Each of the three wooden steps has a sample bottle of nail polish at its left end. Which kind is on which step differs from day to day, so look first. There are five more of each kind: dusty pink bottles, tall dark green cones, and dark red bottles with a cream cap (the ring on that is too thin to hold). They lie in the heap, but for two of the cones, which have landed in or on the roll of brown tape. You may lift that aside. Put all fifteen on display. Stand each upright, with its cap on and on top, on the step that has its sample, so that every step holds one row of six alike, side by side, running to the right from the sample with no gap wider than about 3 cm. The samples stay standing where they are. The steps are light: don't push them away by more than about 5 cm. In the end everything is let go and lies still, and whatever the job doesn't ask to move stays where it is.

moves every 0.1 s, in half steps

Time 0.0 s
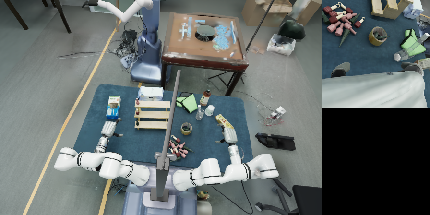C558 R604777374449575541516461591103e625702297 L428784387544579542486460590094e382718314

L500486500500500500460
L500472500500500500460
L498440500500500500470
L498414502500500500491
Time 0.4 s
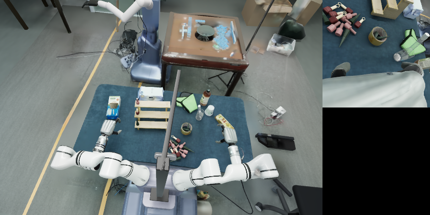C558 R604777374449575541516461591103e625702297 L428775386544579542486460591046e382710314

L498402502
L498406502
L498432502
L498458502
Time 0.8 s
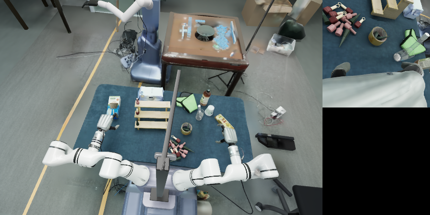C558 R604777374449575541516461591103e625702297 L428759387544579542486460590043e382694314

L500482500
L500494500
hold
hold
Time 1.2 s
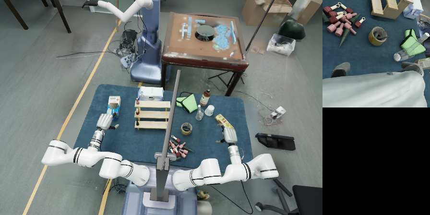C558 R604777374449575541516461591103e625702297 L428758387544579542486460590043e383692314

R496508502500500500460
R492516503500500498460
R479542510493498491460
R469562518489498483471
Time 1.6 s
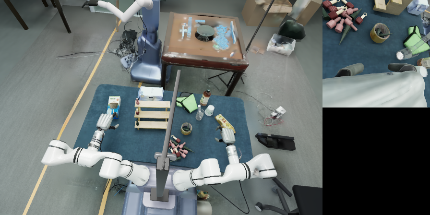C558 R602783375454580539513462592041e625706299 L428758387544579542486460590043e383692314

R452584520482494475483
R446600522474492470500
R444604524472492468500
R444606522472492466500
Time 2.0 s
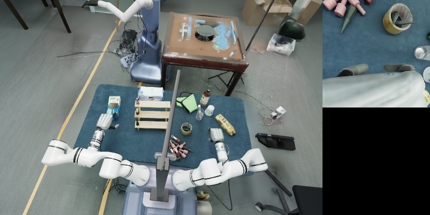C558 R594803379475594522500477597031e622717310 L428758387544579542486460590043e383692314

R440604520470490466500
R442604520469490464500
R453592516476492474500
R463582513483496483500
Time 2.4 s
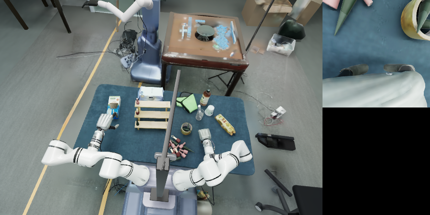C558 R585823382497600503490497599031e613728324 L428758387544579542486460590043e383692314

R485558507491498489500
R490536503
R502516500
R498508498
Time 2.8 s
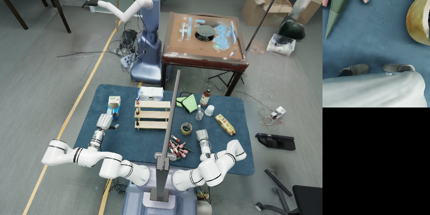C558 R583829383500600500490500599031e610733326 L428758387544579542486460590043e383692314

hold
hold
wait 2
R500504500
R500508500
